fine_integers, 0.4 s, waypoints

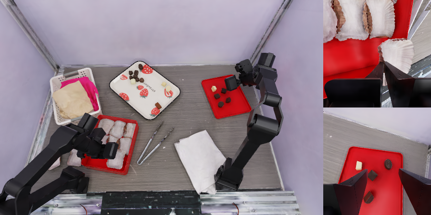R 473 -423 132, 60 20 -78, 36 -93 4, 50. L 103 176 96, -8 -44 -90, -15 -88 44, 1. Camera -115 -48 920, 48 0 -88, -1 -100 0
47296,-42296,13210,-28331,-5542,-10113,5003,10315,17634,9564,26737,-2235,-566,135

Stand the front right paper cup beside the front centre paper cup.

47303,-42305,13210,-28331,-5543,-10127,4977,15492,30676,10651,26863,1563,236,84
